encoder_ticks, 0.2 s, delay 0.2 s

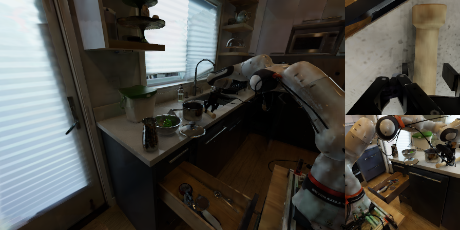R joints -26 50 -11 -63 25 110 -12, 672 -364 24, 12 22 -97, 49 83 25, 54. Camera 172 651 443, 62 -69 -38, -74 -67 1
1750,2612,1922,1332,2327,3296,1909,54

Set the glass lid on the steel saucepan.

1745,2590,1919,1340,2319,3266,1913,54
